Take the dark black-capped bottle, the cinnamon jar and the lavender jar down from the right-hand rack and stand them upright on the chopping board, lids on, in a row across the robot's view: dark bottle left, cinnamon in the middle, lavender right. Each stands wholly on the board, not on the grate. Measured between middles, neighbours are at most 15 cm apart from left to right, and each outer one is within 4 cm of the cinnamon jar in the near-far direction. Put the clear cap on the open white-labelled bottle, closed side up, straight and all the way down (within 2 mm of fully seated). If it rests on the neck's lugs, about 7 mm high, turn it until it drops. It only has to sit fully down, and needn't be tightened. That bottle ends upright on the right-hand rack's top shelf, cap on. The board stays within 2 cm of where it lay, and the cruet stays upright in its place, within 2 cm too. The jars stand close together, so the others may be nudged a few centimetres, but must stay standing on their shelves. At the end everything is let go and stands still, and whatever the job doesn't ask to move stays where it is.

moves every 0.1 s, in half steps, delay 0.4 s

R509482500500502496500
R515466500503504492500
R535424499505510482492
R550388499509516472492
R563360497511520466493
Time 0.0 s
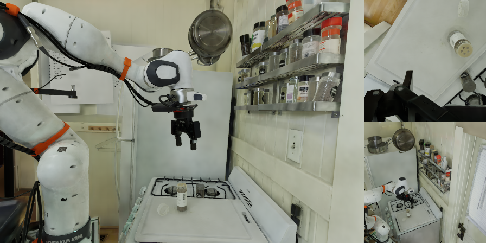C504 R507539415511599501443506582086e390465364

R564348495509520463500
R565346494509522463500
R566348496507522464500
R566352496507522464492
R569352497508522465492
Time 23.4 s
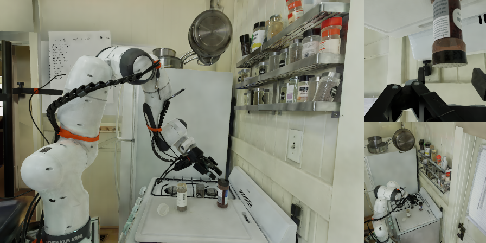C504 R546573443568554450560498580060e450466395

R451448448515500522500
R453458451518502525500
R450470455522502527500
R447478458523504531500
R444486460527506534500
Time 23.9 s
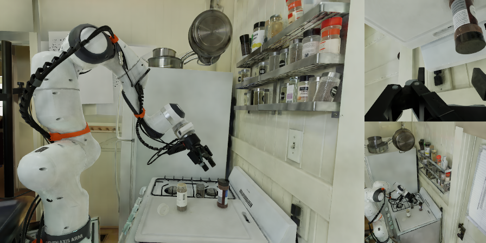C504 R536563437557572460561496579060e421459392

R443492463529506535500
R441498463530508537500
R438502463531508538500
R435506464531508543500
R433508465532508545500
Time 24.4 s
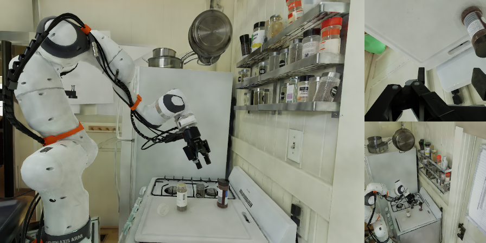C504 R528559430539588474568492573060e408460387

R432510468534508544500
R431510470534508544500
R429514471536506543500
R427516472536506545500
R426526475538504544500
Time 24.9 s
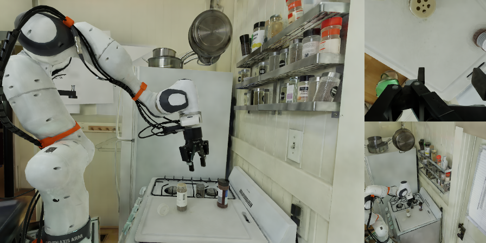C504 R520560423516599497577490562060e404460381

R427534477540502543500
R427554477543498540494
R428574478545494539494
R431596479546490538495
R433612480546488538500
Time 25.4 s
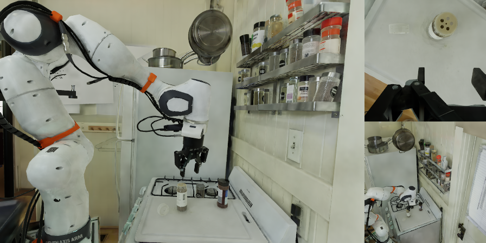C504 R511564417493597523586494551060e405459376

R444606484542486533500
R452596487538486529500
R464568495528486522500
R473546499522486518500
R485518505515486513500
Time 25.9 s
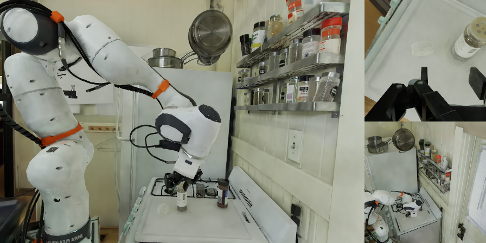C504 R500579411476583550589497546053e414459373

R493498508511488508500
R497488508509488505500
R497484508509488505500
R495484509509488505500
R493484508507490506500
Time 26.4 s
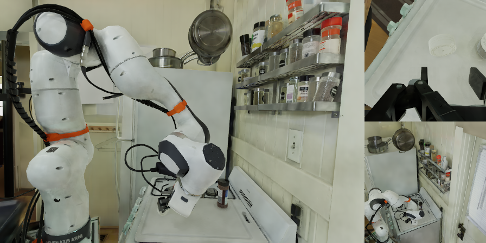C504 R494593408468573560588500547053e430459374

R494490505504492505500
R495494503504494505500
R494500501502494504500
R495502498
R496502497
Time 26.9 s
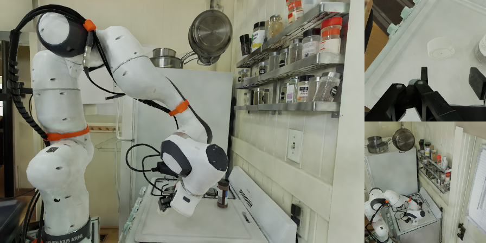C504 R495591409466571561587499549053e431459375

R496502497
hold
hold
hold
hold
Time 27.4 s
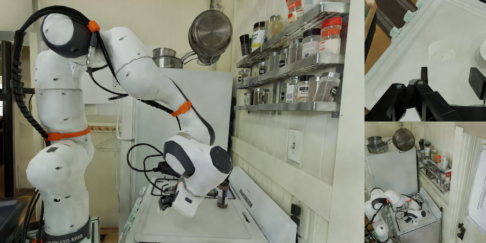C504 R494591410463570562586500551053e433459375

hold
R492512517500498500500
R484524532500494500500
R477538546500492500500
R473550557499492498500
R474556554
R477556546
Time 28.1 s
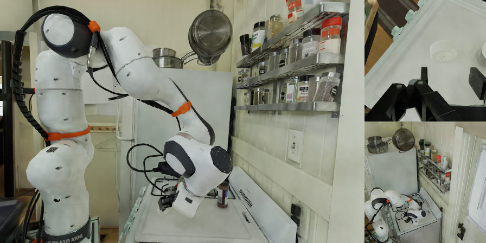C504 R494591410462570561585500553053e434459375

R480552538
R482548533
R488536521
R493526514
R499518507
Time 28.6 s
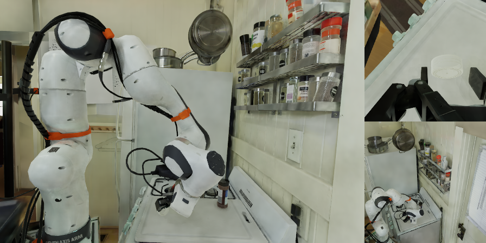C504 R489597418458570558582501557053e437460378

R501514506
R501514506500504496476
R501514506500504496476
R497512504499502498478
R496510502499502498487
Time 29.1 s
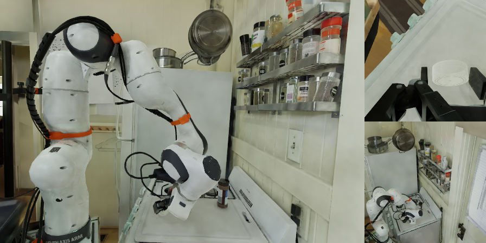C504 R487601421458569558582502557053e440460380

R496510502499502498487
R496510502499502498487
R496494500
R497480499
R496450497
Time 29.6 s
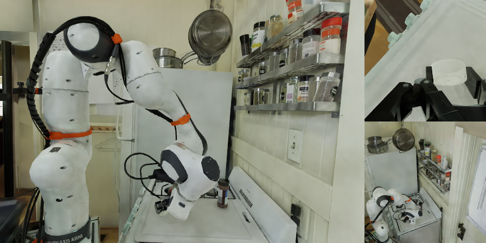C504 R488601421459570559583500557043e440460380

R496420497
R496424495
R491436495
R489456494
R485472492498502505490
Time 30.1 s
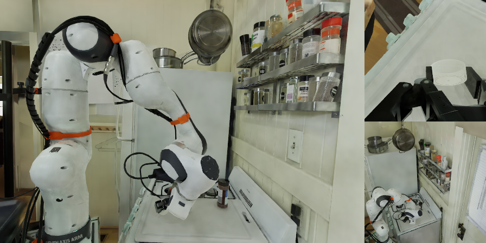C504 R488600422460570559583499556043e438460380

R485478492497500508490
R487480491497500508490
R492482493
R498484496
R499490498
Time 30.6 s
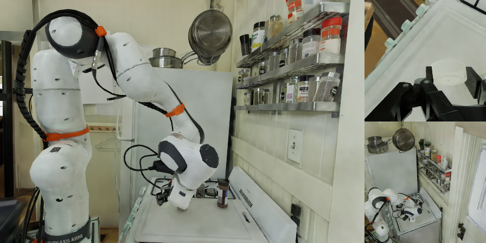C504 R489594422462571560583497556043e431459377

R500496500
hold
hold
hold
hold
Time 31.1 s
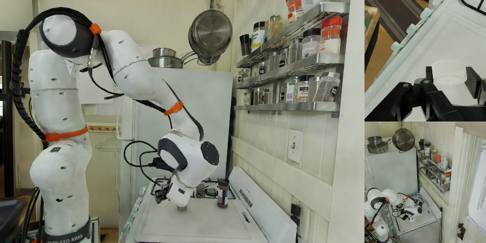C504 R487591422460570559583500556043e429459376

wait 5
R502490499493502494490
R504480498485504492490
R504456498469508481490
R504434498459512473490
R501416502453514465490
R498408501450516459490
R499416498448518460490
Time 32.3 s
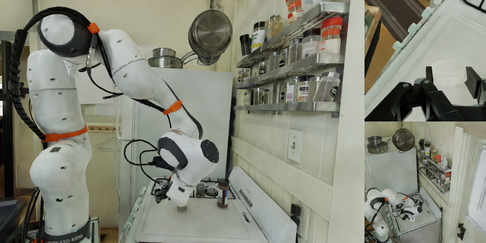C504 R487591421460572556583502556043e426459376

R503426496448518460490
R513442499447518463490
R519454502448518465490
R527466510447516467490
R535470514448516469490
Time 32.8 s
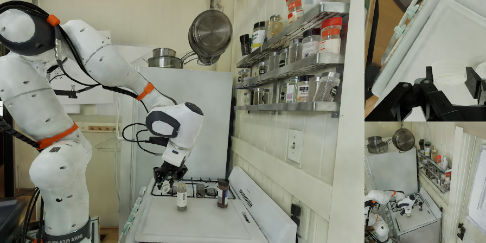C504 R488577422476591532586505550043e402460373

R541472523447514472490
R547474529448514474490
R547478533450512477490
R545482539450512482490
R544488543449512484490
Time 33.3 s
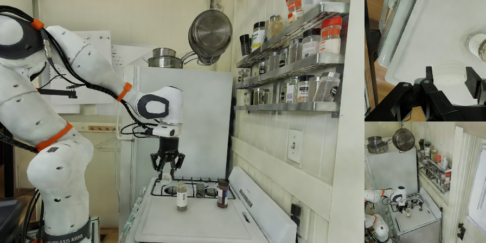C504 R490570421497600498592504540043e387465378

R544492548449514486490
R544506552452514487490
R544516557455514488490
R540530557462512494490
R536542558470510496490
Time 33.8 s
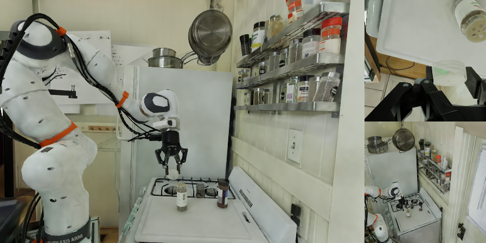C504 R497566423513592462595500531043e393464388

R530542554483508501490
R522538552492508506490
R513528542499506507490
R504518538503504507490
R499510531503502507490
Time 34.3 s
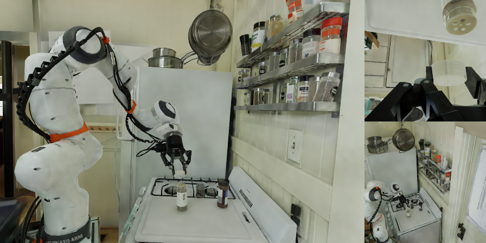C504 R503567426519573435597497525043e414460396

R495502527
R493500523
R493500523
R493502519
R497502512
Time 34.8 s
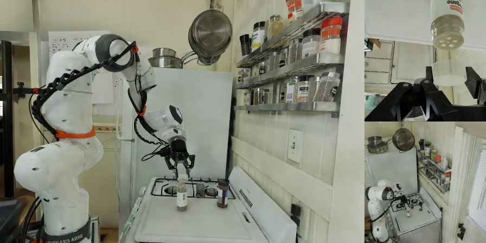C504 R506572429516570431598499521043e436461394

R498504505
hold
hold
hold
hold
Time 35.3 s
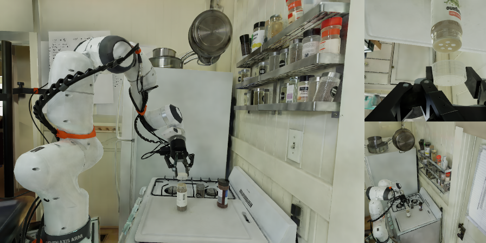C504 R506571432515571431598500522043e438462394

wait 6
R501508497501500497490
R502518499502500495490
R502528499503500492490
R500540500503500492490
R500544500504498494490
R501546502
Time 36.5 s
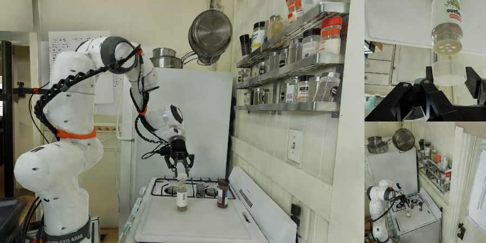C504 R506572432515571431598500521043e439462394

R504544503
R504542503
R502542504
R502540504
R500536504
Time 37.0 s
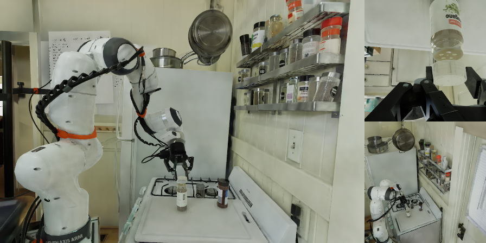C504 R506575432517570431598496520043e441462394

R500534504
R500534504
R502532504e504504509
R500526504e500502509
R500520504
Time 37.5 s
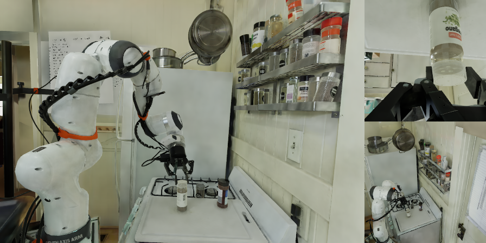C504 R506579432517570431598496520043e445464394

R497516504
R499514503
R499514503
R498512501
R498508501
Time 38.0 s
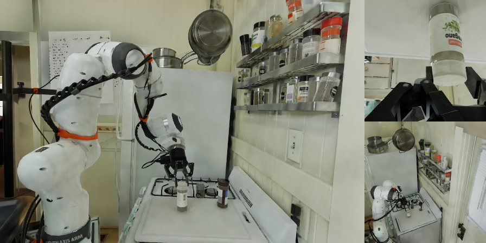C504 R506582432517570431598496520043e446464394

R497508499
R497508499
R497508499
R498508501
R498508501
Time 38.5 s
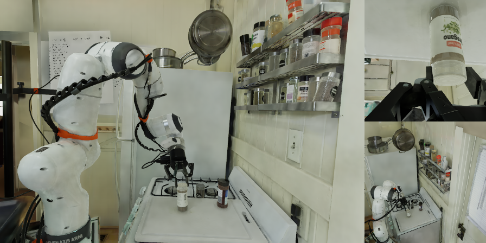C504 R506583432517571432598496521043e446464394

R498508501
R498508501
R498508501
R498508501
R498506501501500502518
R498504501501500502518
R498504501501500502518
R499498498499502503510
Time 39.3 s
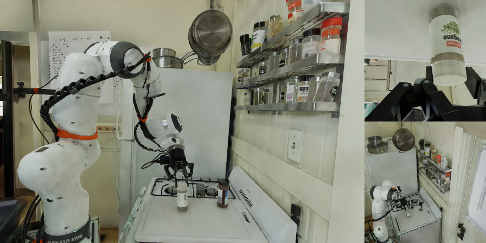C504 R506583432518571432598495521043e445464394

R504498498490488498500
R505502497483476492500
R504510498478464490500
R501514497473460489500
R501516497473460489500
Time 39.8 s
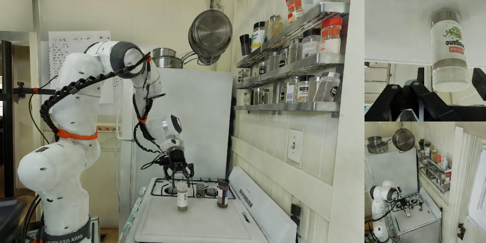C504 R506584432518572433597495522061e445464395

R505514497472460487500e506510526
R506512495472460487500e506510528
R509508496471460485500
R510506498473458484500
R511506495472460482500
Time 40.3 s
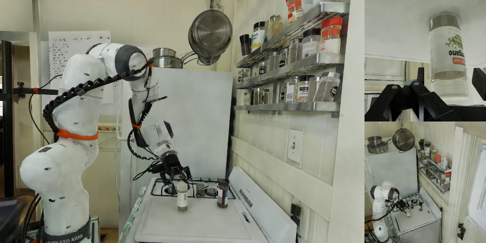C504 R506588432538562432589494545061e447465397

R511508495472460482500
R512508497472460482500
R511502499478472486500e513514523
R509494500486486489500e506508517
R511484504491494491500
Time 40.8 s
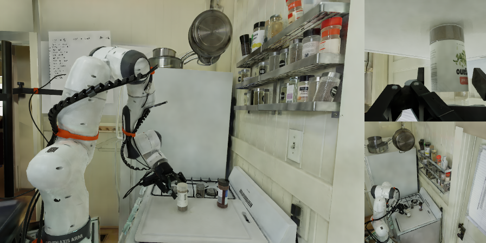C504 R507593432561549438573497569061e448467401

R514478507494498492500
R513476505497500493500
R513476505497500493500
R511480506497500495477
R510486507498500496477
